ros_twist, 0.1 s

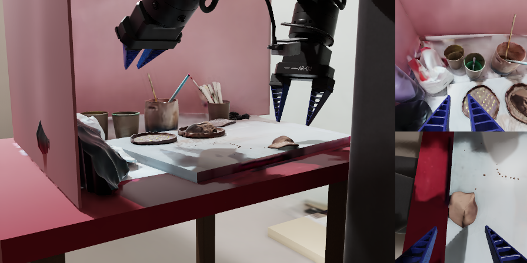R 181 -14 72, -4 37 -93, 99 13 0, 66. L 383 227 182, 82 -4 -58, -5 -100 0, 26. Camera -396 696 215, 76 -62 -18, -63 -78 0

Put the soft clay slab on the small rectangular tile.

right_twist: {linear: {x: 0.011, y: 0.063, z: -0.063}, angular: {x: 0.02, y: 0.02, z: 0.35}}
right_gripper: {position: 0.067}
left_twist: {linear: {x: 0.000, y: 0.000, z: 0.000}, angular: {x: 0.00, y: 0.00, z: 0.00}}
left_gripper: {position: 0.026}
